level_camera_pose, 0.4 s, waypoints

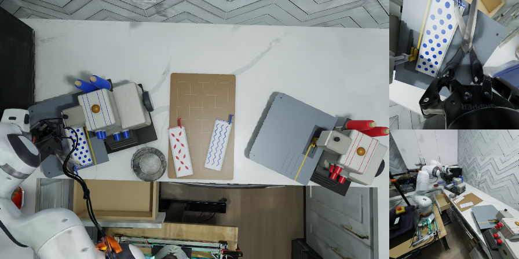R -532 1043 3, 0 100 0, -75 0 -66, 73. Camera 1147, 0 100 3, 100 0 0
R367761251500600500425500434073

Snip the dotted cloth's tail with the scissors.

R369762252500600500425500433073
